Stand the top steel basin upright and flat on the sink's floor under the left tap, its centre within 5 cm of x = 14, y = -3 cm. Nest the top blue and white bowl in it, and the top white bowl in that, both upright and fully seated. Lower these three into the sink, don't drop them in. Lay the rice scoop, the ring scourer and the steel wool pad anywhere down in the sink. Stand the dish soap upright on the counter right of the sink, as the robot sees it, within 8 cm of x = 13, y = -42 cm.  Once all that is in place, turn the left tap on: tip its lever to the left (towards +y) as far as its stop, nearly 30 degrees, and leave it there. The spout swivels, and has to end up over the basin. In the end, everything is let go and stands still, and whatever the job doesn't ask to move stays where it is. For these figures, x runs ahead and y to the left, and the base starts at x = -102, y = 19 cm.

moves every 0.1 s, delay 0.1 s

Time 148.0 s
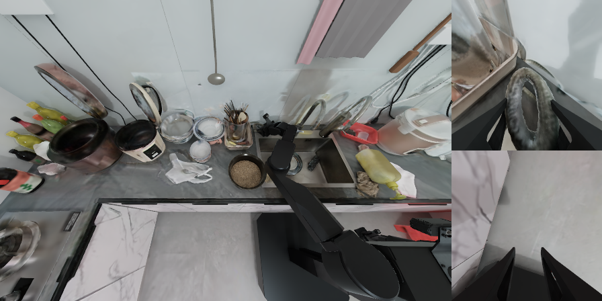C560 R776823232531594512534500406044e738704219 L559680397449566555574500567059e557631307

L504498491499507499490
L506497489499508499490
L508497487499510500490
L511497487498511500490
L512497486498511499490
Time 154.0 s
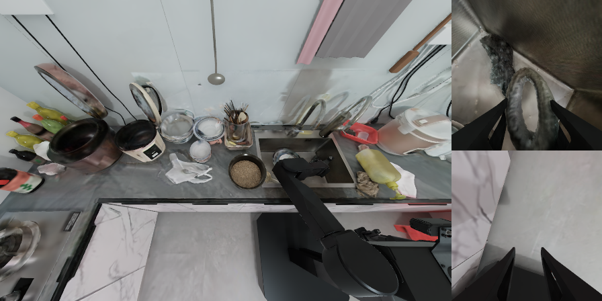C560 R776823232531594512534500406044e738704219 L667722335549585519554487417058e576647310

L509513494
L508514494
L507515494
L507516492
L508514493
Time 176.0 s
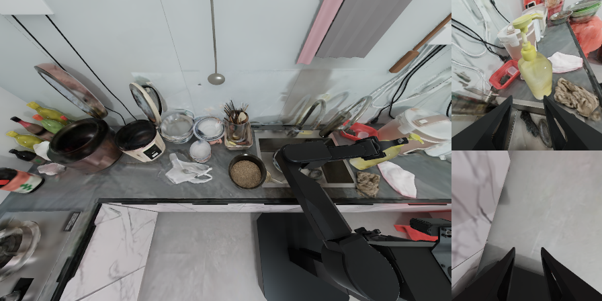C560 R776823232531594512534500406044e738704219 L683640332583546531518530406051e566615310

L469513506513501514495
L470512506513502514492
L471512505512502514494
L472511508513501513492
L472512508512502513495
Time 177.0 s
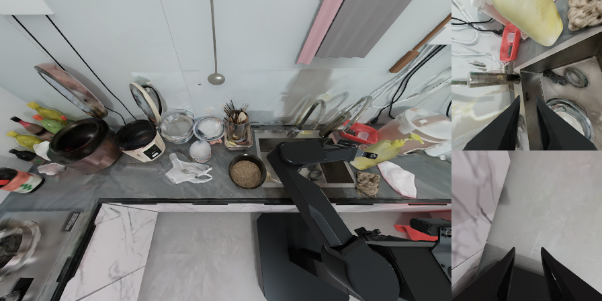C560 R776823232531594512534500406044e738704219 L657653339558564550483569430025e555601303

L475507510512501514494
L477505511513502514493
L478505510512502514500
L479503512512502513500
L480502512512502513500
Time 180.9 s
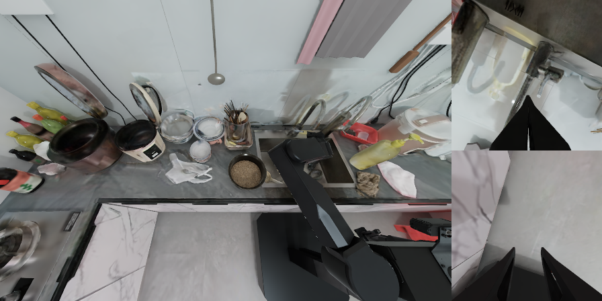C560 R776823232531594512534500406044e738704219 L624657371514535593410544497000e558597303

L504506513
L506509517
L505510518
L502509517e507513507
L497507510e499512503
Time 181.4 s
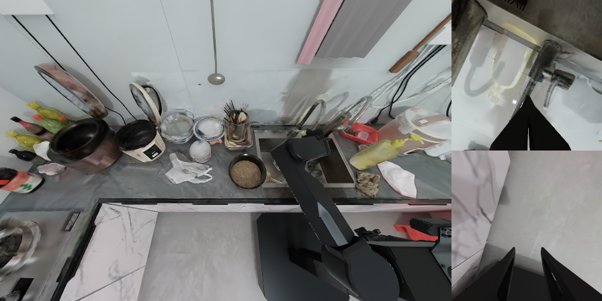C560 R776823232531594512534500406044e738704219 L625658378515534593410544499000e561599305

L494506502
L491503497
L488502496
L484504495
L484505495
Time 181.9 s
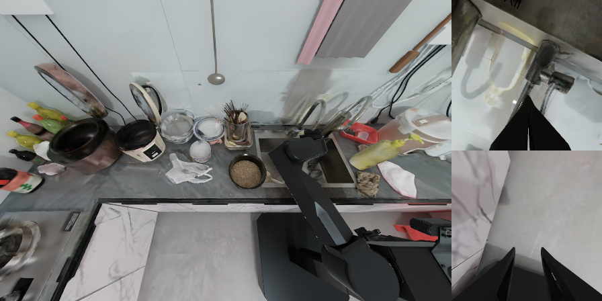C560 R776823232531594512534500406044e738704219 L624660379515533593410544499000e559602305

L485507494
L484508494
L482510496e484510495
L481512497e484511495
L481514497
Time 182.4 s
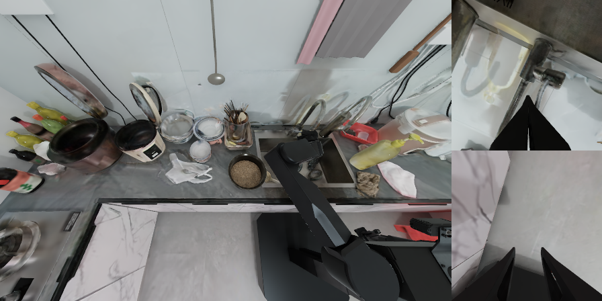C560 R776823232531594512534500406044e738704219 L620661378517532593410544501000e555603304

L482512497
L484511498
L484511499
L483512499
L481514499
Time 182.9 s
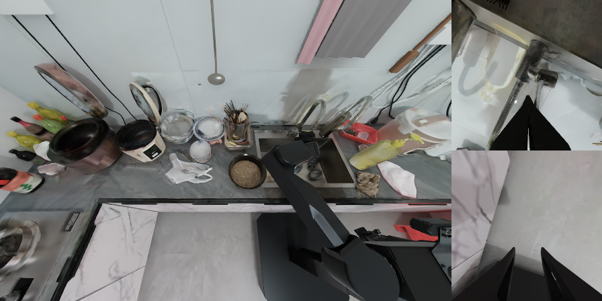C560 R776823232531594512534500406044e738704219 L618662378518532593411545501000e552605303

L482513500499498502500e489510497
L485512500498498502500e492510498
L487511500498497500500
L490505501
L491505501
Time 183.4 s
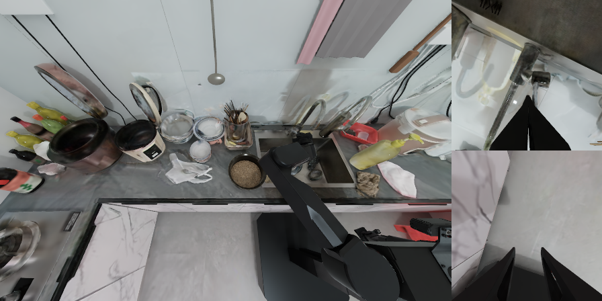C560 R776823232531594512534500406044e738704219 L615665377517533593410544501000e550607302

L491504500
L492503501
L494502501
L494502501
L494502501
L495502501
L495502501
L496501501
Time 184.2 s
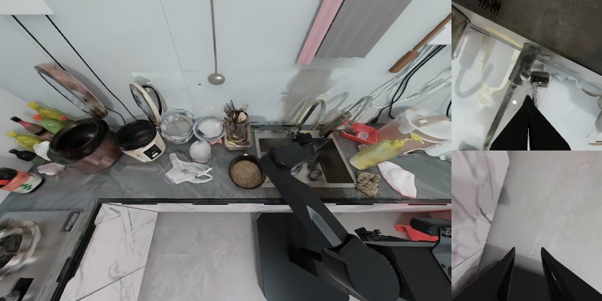C560 R776823231531594512534500406044e738704218 L615665377517533593410544501000e550607302

L496501501
L496502501
L496501501
L496502501
L496501501
L496502501
L496501501
L499500501
L501498501
L508494499
L514490497
L517486485
L520483472
L523484462499505497514
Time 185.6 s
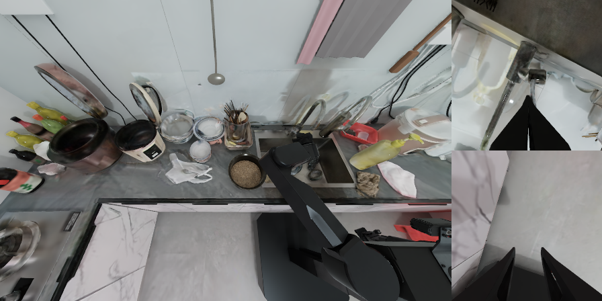C560 R776823231531594512534500406044e738704218 L614665375511535593410543495000e550607302

L522480460499505494508
L519481462499505492521
L518486465499505491514
L515490470499504492509
L515493481499505496500
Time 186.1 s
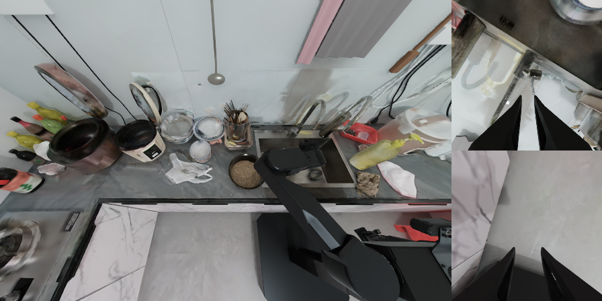C560 R776823232531594512534500406044e738704218 L615661359514538592414551492021e544607298

L514496482499504496519
L513496482499503495519
L513498481498504495510
L513500483498504496500
L513499484499504496500
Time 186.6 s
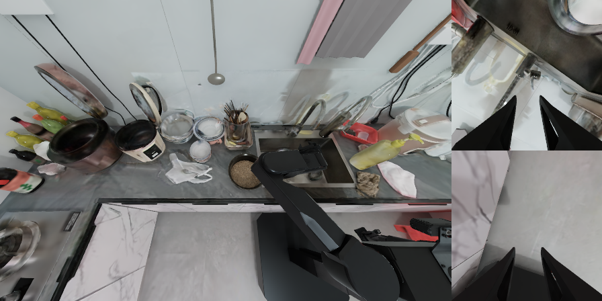C560 R776823232531594512534500406044e738704219 L615661353516539590417556490039e540608296

L513498485499504496500
L512498485499504496500
L512498485499503496500
L512499487499503497500
L513498490500504498500
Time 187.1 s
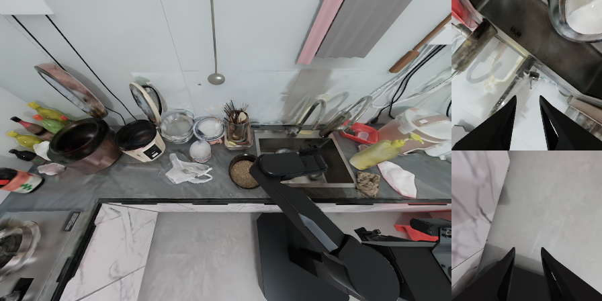C560 R776823232531594512534500406044e738704219 L615661350517541590420559489039e538609295

L512497493500504499500
L511497493500504499500
L511497494500503499500
L511497494501503499500
L510497495501503499500
L508498497
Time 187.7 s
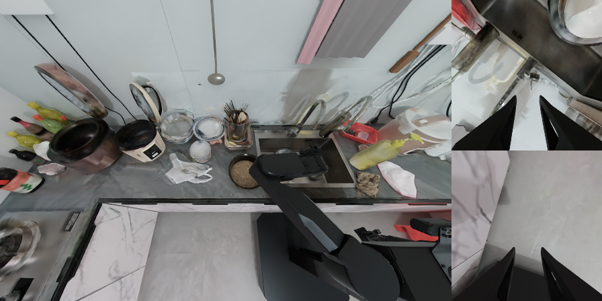C560 R776823232531594512534500406044e738704219 L616661348519541589421560489039e538609295

L505498499
L504499500
L504499500
L504499500
L503499500
hold
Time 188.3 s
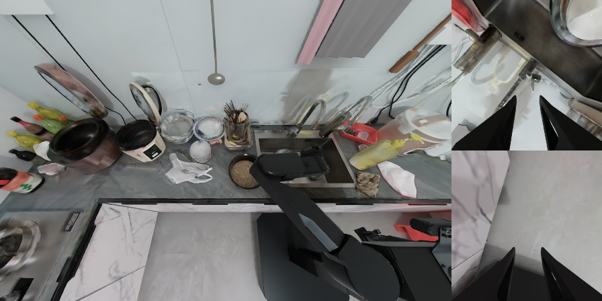C560 R776823232531594512534500406044e738704219 L618661347520541589421560490039e539609295

hold
hold
hold
hold
hold
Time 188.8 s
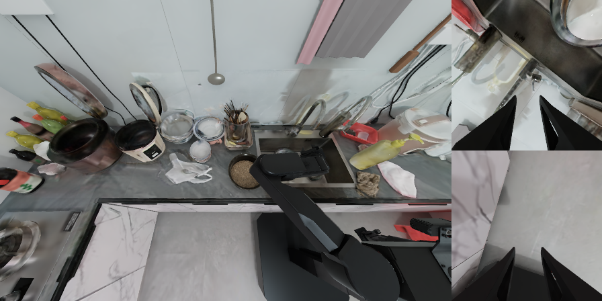C560 R776823232531594512534500406043e738704219 L618661347520541589421560491039e539609295

hold
hold
hold
hold
hold
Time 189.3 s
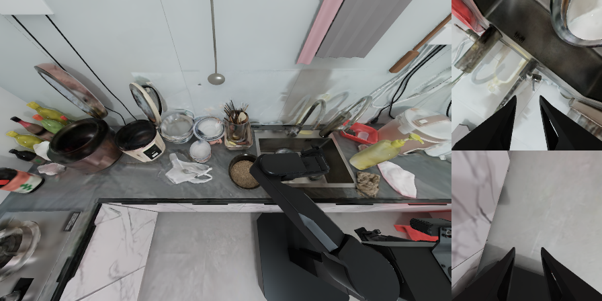C560 R776823232531594512534500406043e738704219 L618661347520541589421560491039e539609296

hold
hold
hold
hold
hold
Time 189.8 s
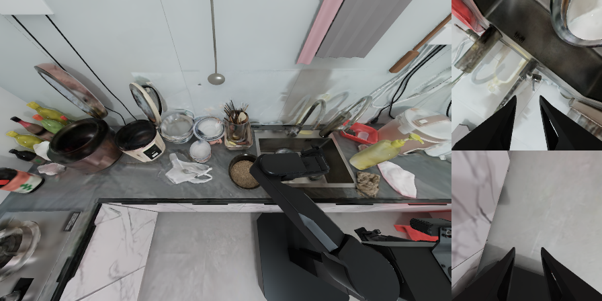C560 R776823232531594512534500406043e738704219 L618661347520541589421560491039e539609296

done
